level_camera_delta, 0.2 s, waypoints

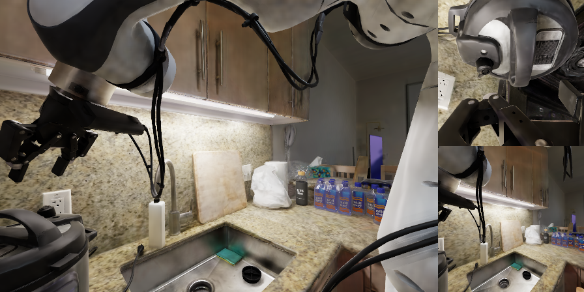R -335 47 329, -52 85 8, -16 0 -99, 59. Camera 407, 0 0 100, 100 1 0

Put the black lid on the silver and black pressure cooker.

done
